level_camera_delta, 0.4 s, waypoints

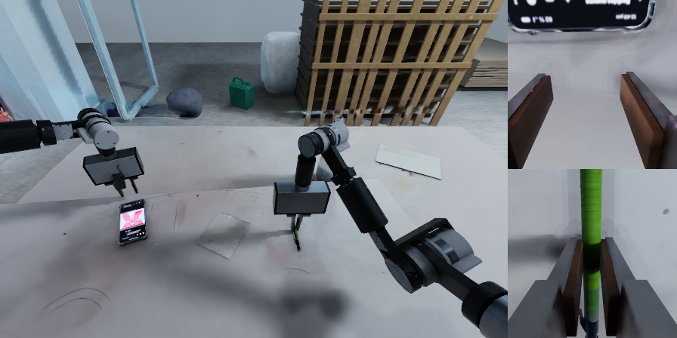R 126 598 457, 0 100 -1, 100 0 3, 9. L -426 581 591, -4 99 12, -93 0 -37, 38. Base. Head 0 39. Camera 621, 0 63 77, 100 0 0

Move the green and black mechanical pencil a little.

R499508502500498500515 L500500500500500500499 E500499
